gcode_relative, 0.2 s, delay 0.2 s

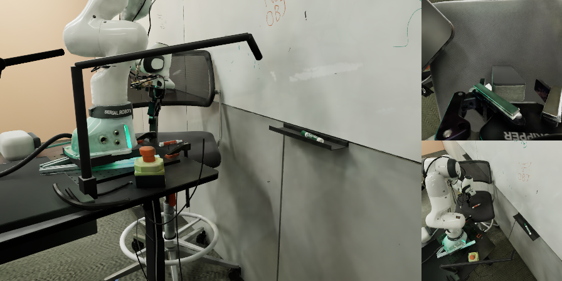R 331 331 23, -13 11 -98, 68 73 -1, 89. Camera -445 -1053 385, 60 75 -28, 78 -63 0

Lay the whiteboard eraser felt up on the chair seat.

G91 G1 X-0.8 Y-0.2 Z0.2 A-6.7 B-6.8 C0.5 S88.4
